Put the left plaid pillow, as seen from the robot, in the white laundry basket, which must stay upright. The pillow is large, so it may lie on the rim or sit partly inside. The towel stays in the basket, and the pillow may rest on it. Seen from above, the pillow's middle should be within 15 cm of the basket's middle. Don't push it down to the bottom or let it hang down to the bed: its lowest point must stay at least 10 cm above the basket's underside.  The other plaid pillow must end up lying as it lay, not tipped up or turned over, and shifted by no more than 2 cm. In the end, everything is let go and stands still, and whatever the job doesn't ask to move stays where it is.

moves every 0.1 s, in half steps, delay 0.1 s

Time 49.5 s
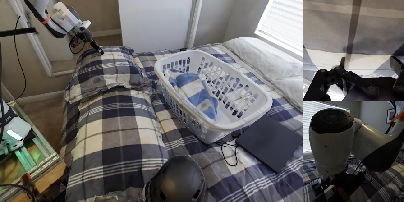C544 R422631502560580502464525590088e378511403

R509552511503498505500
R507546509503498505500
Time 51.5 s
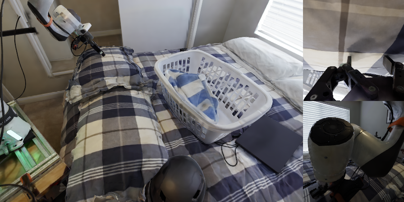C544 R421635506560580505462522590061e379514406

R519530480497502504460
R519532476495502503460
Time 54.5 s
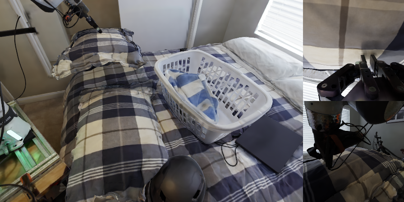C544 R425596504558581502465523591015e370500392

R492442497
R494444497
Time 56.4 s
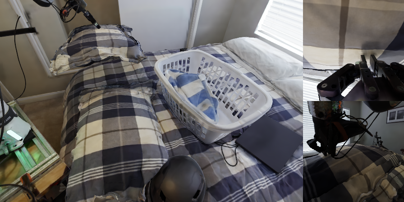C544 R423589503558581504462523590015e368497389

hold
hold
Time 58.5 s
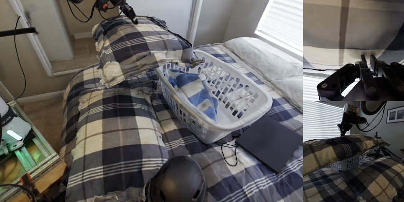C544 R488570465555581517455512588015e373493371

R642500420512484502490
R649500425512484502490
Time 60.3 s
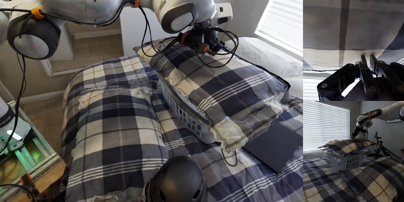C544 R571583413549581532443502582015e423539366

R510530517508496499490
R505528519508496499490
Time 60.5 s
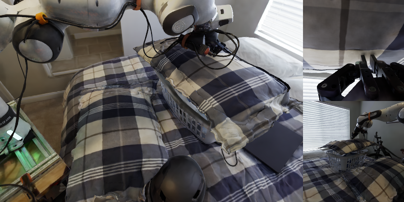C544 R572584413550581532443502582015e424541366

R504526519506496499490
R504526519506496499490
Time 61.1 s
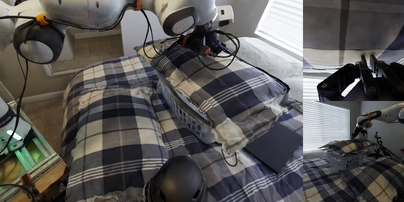C544 R573584413550580533443501582015e424542366

R500524518
R498522518
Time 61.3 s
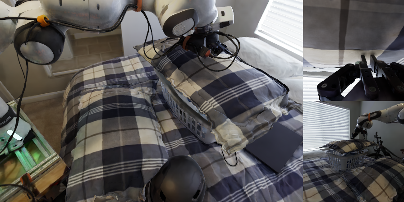C544 R574585413551579534443501582015e424542366

R494522517
R494522517
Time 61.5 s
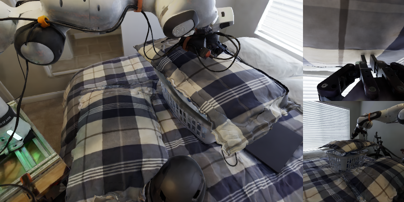C544 R574585413551579534443501582015e424542366

R494520517
R492520517
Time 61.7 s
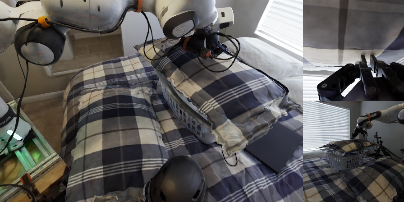C544 R574585413551579535443501582015e424542366

R492520517
R492520517
R492520517
R492520517
R492520515
R492520517
R492520517
R490518515501496504540
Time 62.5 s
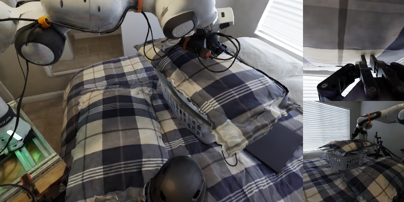C544 R574585413551578535443501582015e424543366

R490518515501496504540
R490518515501498506540
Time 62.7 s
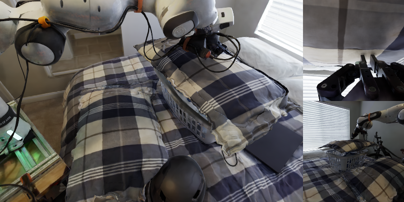C544 R574585413552578535443501582020e424543366

R486518516501498508540
R480512513501498508540
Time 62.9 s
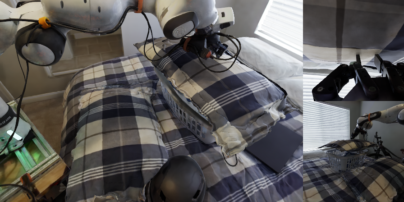C544 R575584413553578535443502582042e425543366

R476506513501496508540
R467484504499496508536
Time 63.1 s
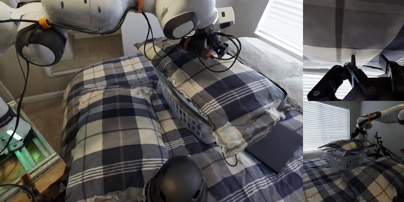C544 R575584414553577535443501582060e425543366

R458464494499498510527
R446436483499498510518
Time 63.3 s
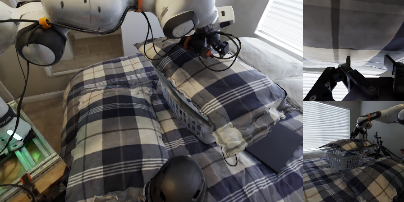C544 R575582415553577536443501582074e424542366

R434416467496498512509
R428402452494500511500
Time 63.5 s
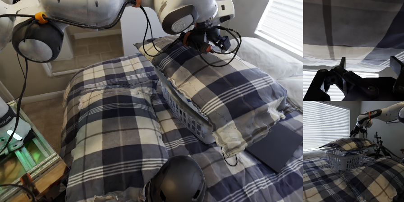C544 R574577416554576537442501582087e423539366

R421398441494500513500
R421412441494500515500
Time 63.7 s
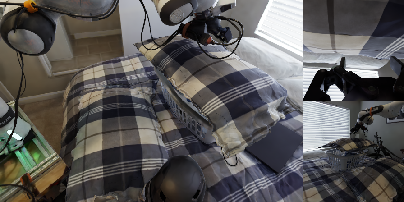C544 R571566414554575538442501582088e420531364

R423428445494500515500
R434458455492500513500
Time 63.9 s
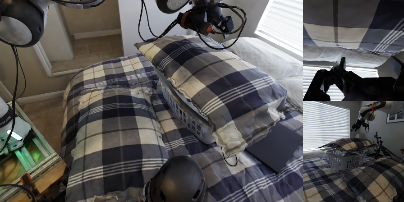C544 R568559412554575538442501582088e418527363

R443480462492500513500
R454502467494500513500
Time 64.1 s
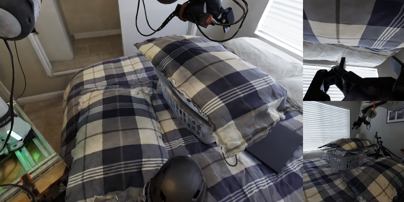C544 R566554410554576537442501582088e416523362

R462512471494500513500
R466516469494500513500
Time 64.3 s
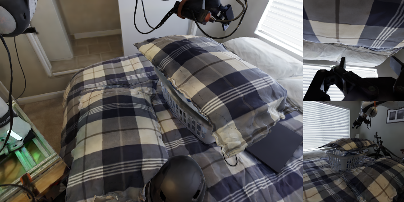C544 R565553410553576537442501581088e414522361

R468516469494500511500
R470514472494500511500
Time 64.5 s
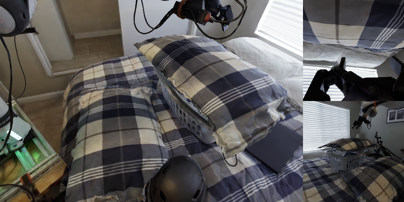C544 R564553410553576537442501581088e414521361

R470512472494500511500
R471510476497500510500
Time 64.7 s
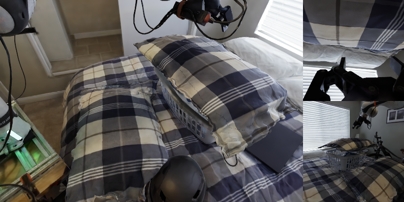C544 R564554409552577537442500581088e414521361

R478508483497500508500
R487508492
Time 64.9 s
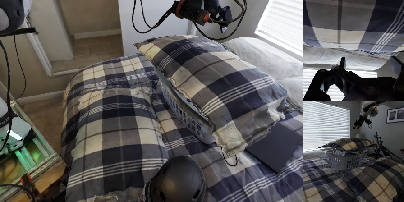C544 R562554407550579536442500581088e413519360

R494508501
R499506504
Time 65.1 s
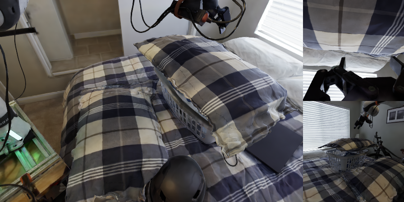C544 R560554406549580535442500581088e412518360

R503502505
R506500503
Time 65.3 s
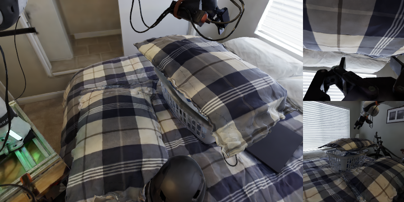C544 R560555406548580535442499581088e412518360

R508496501
R508496501
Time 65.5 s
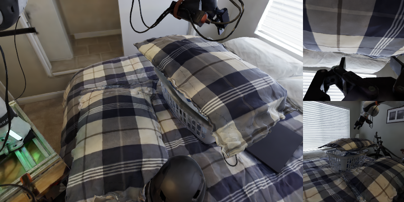C544 R560555406548580535442499581088e412518360

R508496501
R508496501
R508496501
R506498501
R506500501
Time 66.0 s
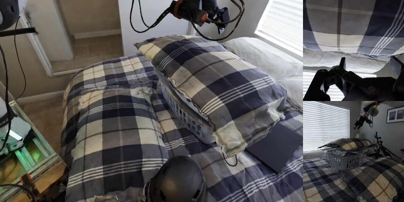C544 R560555406549580535442499581088e412518360

R506502501
R506502503
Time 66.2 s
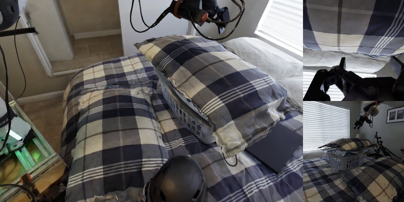C544 R560554406549580535442499581088e412518360

R506504503
R504504503
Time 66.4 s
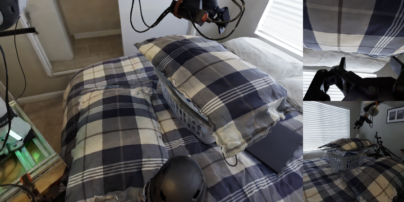C544 R560554406549580535442499581088e412518360

R502502502
hold
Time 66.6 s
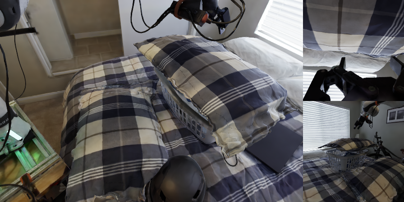C544 R560555406549580536442499581088e412518360

hold
hold
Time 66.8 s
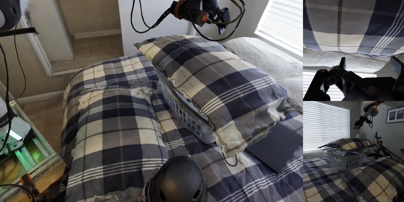C544 R560555407549580536442499581088e412518360

hold
hold
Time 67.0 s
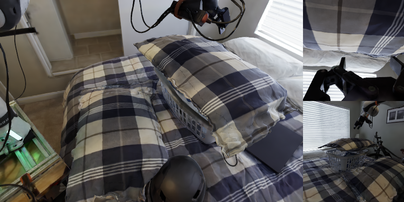C544 R560555407549580536442499581088e412518360

hold
hold
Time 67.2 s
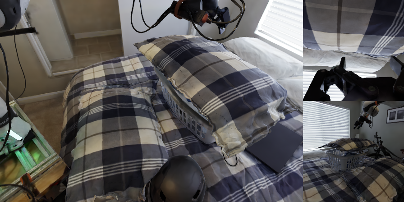C544 R560555407549580536442499581088e412518360

done
